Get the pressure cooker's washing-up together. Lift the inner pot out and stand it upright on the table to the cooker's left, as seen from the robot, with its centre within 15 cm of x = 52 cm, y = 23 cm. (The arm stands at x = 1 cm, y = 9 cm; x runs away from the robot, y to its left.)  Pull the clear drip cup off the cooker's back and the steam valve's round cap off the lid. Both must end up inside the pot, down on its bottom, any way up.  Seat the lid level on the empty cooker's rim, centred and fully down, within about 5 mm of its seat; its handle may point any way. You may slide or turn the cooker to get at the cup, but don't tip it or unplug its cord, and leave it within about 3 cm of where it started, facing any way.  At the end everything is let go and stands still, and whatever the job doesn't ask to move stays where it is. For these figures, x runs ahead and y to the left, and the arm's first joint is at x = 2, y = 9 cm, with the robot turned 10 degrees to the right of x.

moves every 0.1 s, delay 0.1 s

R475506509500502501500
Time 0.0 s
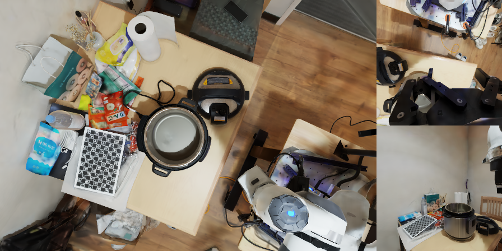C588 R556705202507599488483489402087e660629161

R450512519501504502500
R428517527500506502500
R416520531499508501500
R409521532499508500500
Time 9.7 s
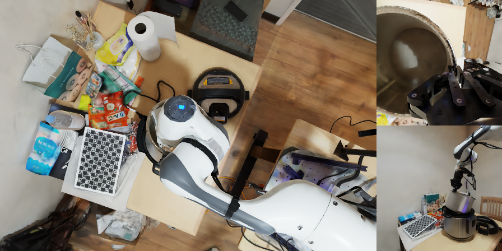C588 R486712230485592463465460415013e594629190

R491500501498499501531
R491500501498499501531
R491500501498499501531
R491499501498499502528
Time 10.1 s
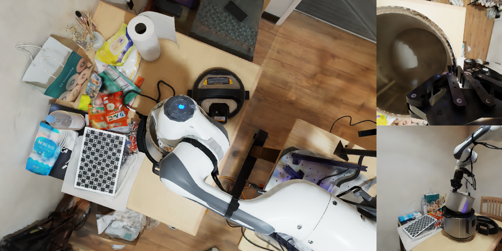C588 R486712230485592462465460415015e594629190

R490497500499499502519
R491495498499499501510
R493495497
R496496497
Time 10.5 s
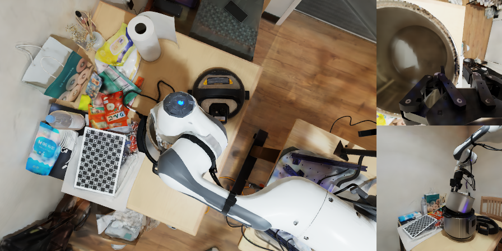C588 R484712231484591461466458416044e593630191

R498499498
R501500499
hold
hold
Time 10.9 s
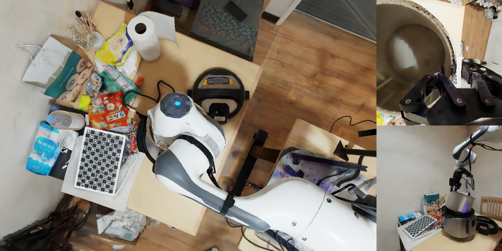C588 R483712231485591461467458416044e592630191

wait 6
R498506501507507497500
R496511502513513493500
R494515504520517491500
R494516504523519490500
R497510503518514493500
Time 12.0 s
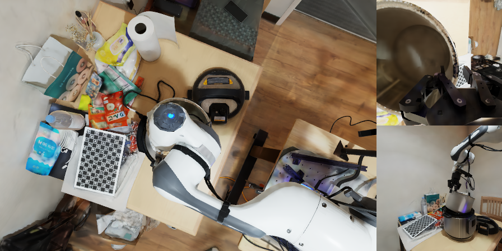C588 R481715231488595472453470417044e591630190

R501504503511508497500
R505500506507504500500
R507498509505502501500
R507498508504501501460
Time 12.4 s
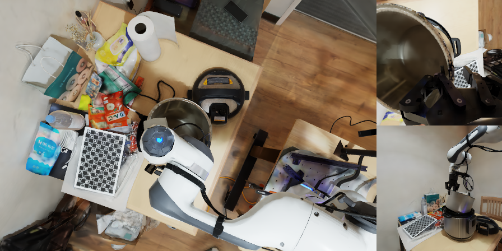C588 R480717231491598482445480419044e590630188

R505498505504500501460
R504498502503500501460
R503499500502500500469
R501500499501500500478
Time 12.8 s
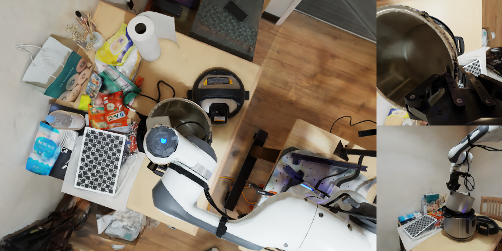C588 R481717233490598485444482419017e592629187

R500500498500500500488
R500500499500500500488
R500500499500500500488
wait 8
R498491498502500498490
R497482498504500496490
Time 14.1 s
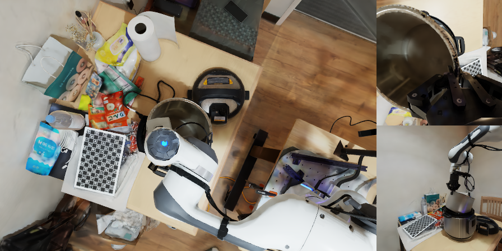C588 R481717232490599486445483418012e592629187

R492472491510500493490
R489463486514500490490
R486461472517500488490
R484463461518500487490
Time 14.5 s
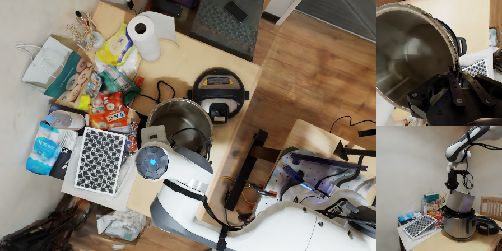C588 R480713229497600496444495417011e592629185

R485470451518500487490
R485477446518500488490
R487485438514500491490
R489490432510500494490
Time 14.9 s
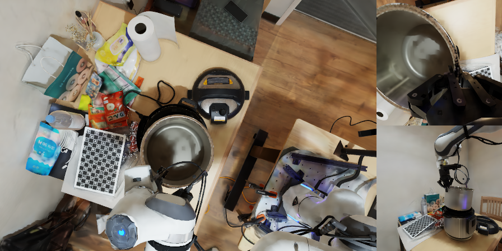C588 R478707211509599513445516418011e589629179

R491493427506500496490
R493493425504500497490
R495493424504500498490
R495492423504500498490
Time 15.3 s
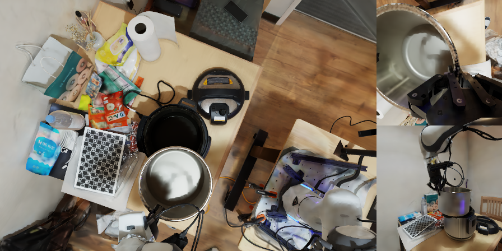C588 R477708185513598518445522420011e588630173

R495500424504499498490
R494507425503499497490
R493523432503499497490
R493535437502500497490
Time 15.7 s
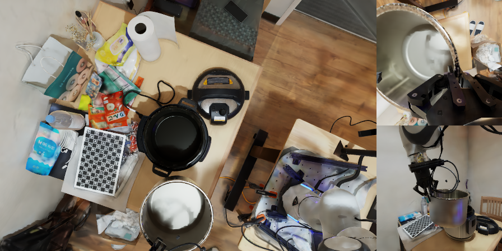C588 R478711158513597520445524420011e586631167

R491549458502500498490
R488559475
R488567494
R490571505
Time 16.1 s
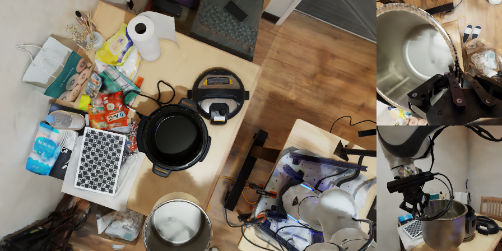C588 R478727142514597520445525420011e580635163

R492572509502499499490
R493572510
R493571511
R493570510502499499490
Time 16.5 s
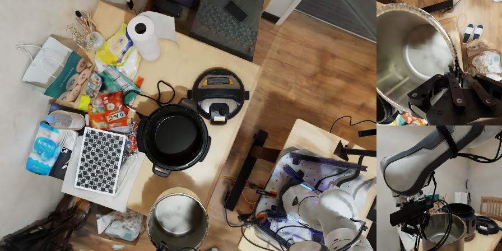C588 R478751142515597521445526420011e573640162

R492563510
R492555509
R491541509
R491529509
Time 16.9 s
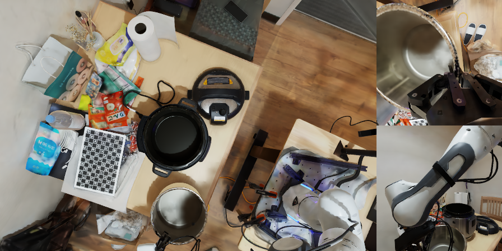C588 R478772143516597521446526420011e567647161

R492517509
R492510509501499501490
R493504508
R493503508
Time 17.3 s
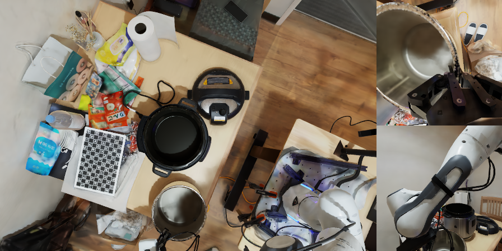C588 R478778144516596521446526420011e564650161

R493503508501500501540
R493503508501500501540
R493503508501500501540
R494503507501499501536
